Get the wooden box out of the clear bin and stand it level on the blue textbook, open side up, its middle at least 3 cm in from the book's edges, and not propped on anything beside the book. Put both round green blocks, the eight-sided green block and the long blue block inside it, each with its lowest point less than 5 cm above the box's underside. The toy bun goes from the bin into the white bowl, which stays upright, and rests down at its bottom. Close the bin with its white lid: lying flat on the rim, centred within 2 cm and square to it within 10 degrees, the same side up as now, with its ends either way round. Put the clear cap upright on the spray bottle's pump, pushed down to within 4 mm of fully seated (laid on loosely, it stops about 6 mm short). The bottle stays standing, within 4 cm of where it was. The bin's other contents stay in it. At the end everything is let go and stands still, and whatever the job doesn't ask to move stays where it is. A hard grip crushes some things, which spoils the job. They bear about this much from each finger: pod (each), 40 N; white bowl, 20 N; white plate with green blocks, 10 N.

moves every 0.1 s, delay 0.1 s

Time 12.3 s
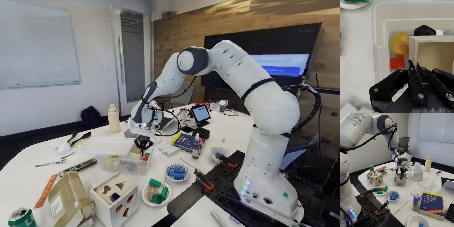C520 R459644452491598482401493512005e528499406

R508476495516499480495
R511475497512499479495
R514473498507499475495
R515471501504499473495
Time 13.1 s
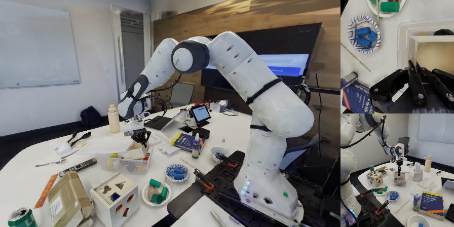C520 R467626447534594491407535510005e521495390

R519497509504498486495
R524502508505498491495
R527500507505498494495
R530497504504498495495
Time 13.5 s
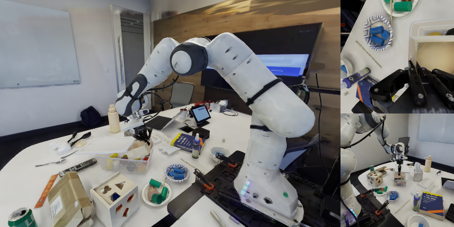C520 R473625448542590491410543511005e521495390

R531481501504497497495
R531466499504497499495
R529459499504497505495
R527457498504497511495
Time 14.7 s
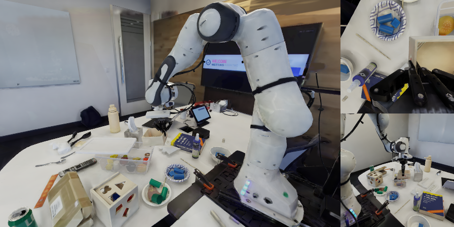C520 R497612458516599497403516518005e543471389

R515504530501501504495
R515505532501500503495
R515507535502500503495
R519510540502501503495
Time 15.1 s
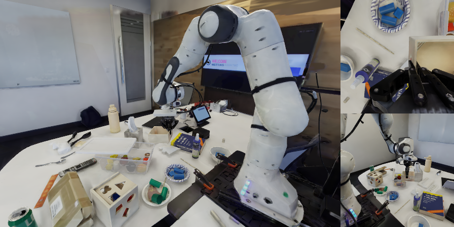C520 R505613466513599496403513522005e546471393

R514510535502501502495
R516512537502501502495
R515512540502501502495
R517513546502501502495
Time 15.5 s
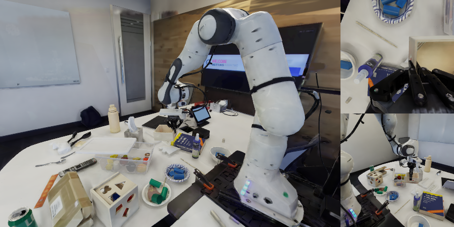C520 R512615473510599496404511527005e547472397

R512511541
R513512542502500502495
R514513542503500502495
R517515545503501503495
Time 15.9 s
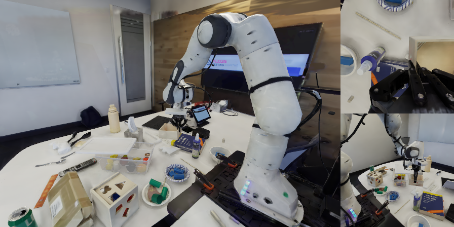C520 R520617482508600497405508530005e548474402

R512513539
R515514538502500502495
R517515538502501502495
R521517540502501503495
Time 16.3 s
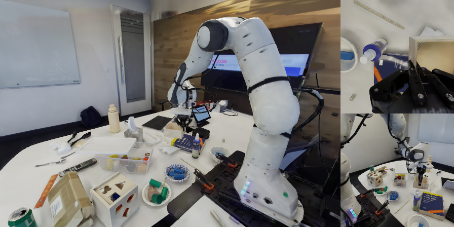C520 R529619490506600498406506534005e550476407

R515515535
R518516534502500502495
R520517534502501502495
R525518535502501503495
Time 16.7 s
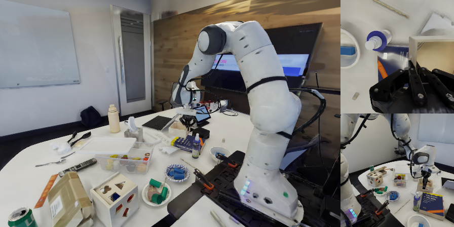C520 R538622497504600498408504538005e553479412

R519516531
R521516529502500502495
R518516527502500502495
R516515525
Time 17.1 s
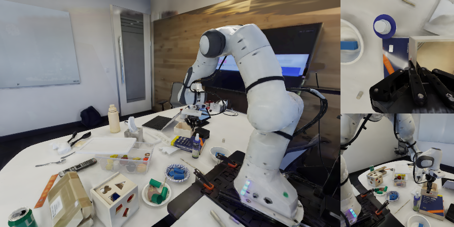C520 R547624502502600499409502542005e556481416

R514515523501499502495
R511514522
R504511519502498502495
R502511518502498502495
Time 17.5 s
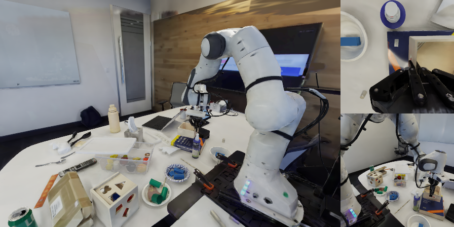C520 R554627505500600498410501544005e558482419

R500510517502498501495
R500510516
R501510516
R501510517502498501495
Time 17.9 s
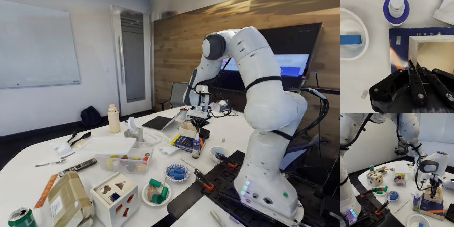C520 R556627505500600499411501545005e559483420

R502510517502498501495
R501510517501498501495
R498509516501497501495
R495508515501497501495
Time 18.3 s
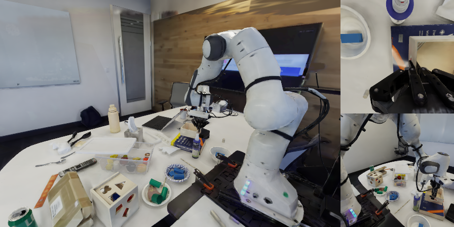C520 R559628506500600499411500546005e560483421

R493508514501497501495
R492507513501497501495
R493507513501497501495
R494507512501497501495
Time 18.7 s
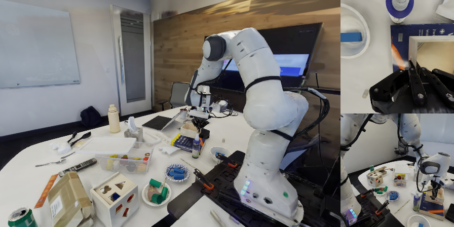C520 R558629508499600499411499545005e560484422

R497505509
R499503505
R500501502
hold
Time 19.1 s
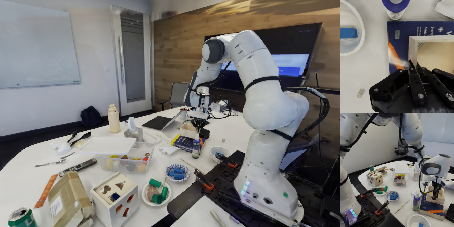C520 R557631510498600500410499543005e560486423

R500498499
R500498498
R500498498
R500498498
R500498498
R500498498
R500498498
R500498498
R500498498
R500498498
R500498498
R500498498
R500499498
R500499497
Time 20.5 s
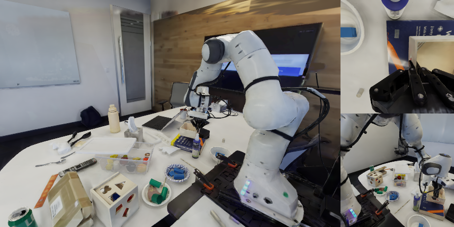C520 R557630510498600500410498543005e560486423

R500500497
hold
hold
hold
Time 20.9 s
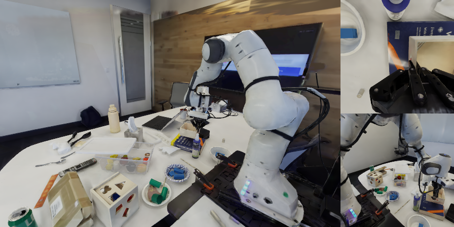C520 R557630510498600500410498543005e560486423

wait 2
R492510505
R485518509
R484521511
R486527513
R491530514
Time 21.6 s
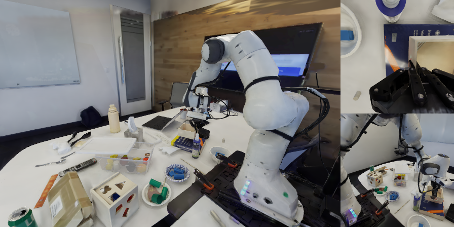C520 R553632509497600500409498542005e559488424

R494531514
R495529514
R496526514
R497520513
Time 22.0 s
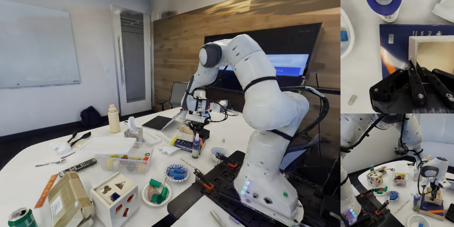C520 R551639510498600500409498541005e557492426

R498518513
R499517512
R499518511
R499519510
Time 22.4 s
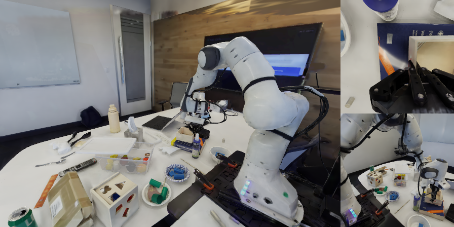C520 R551641511498600500409498541005e557494427

R499518510
R499516510
R499513510
R499511510
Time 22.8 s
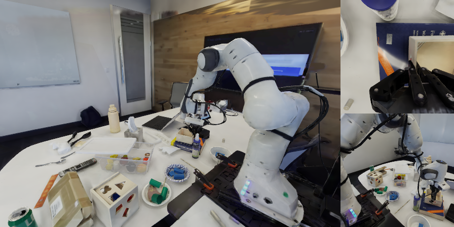C520 R551643511498600500409498541005e557495428

R499510510
R499509510
R500509508
R500507505
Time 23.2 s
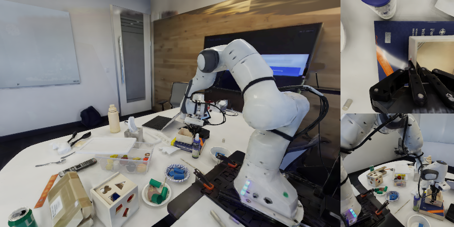C520 R551644512498600501409498542005e557497429

R500505502
R500502500
R500502499
R500502498
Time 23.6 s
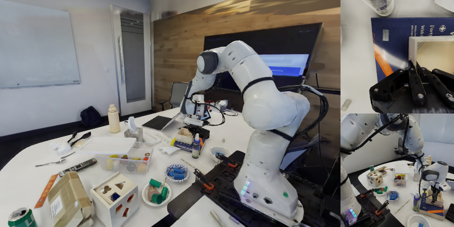C520 R551645514498600501410498543005e557498430

R500502498
R500502498499500499520
R500502498499500499520
R500502498499500499518
R500500498500500499509
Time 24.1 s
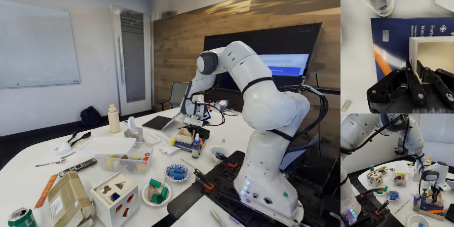C520 R551646513498600500410499543025e556499430

R500497499
R500495499
R500495499
R500495499
